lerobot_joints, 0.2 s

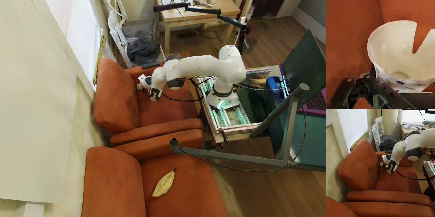R joints -8 94 -29 -80 21 191 -14, 518 -437 28, 18 -54 -82, 19 84 -50, 75. Camera 470 644 1278, -7 -54 -84, -99 14 0
{"j1.pos": -8.0, "j2.pos": 93.5, "j3.pos": -28.8, "j4.pos": -80.4, "j5.pos": 21.3, "j6.pos": 190.6, "j7.pos": -14.2, "grip.pos": 85}

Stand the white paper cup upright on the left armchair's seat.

{"j1.pos": -8.8, "j2.pos": 92.5, "j3.pos": -27.6, "j4.pos": -81.3, "j5.pos": 20.4, "j6.pos": 190.9, "j7.pos": -14.8, "grip.pos": 84}
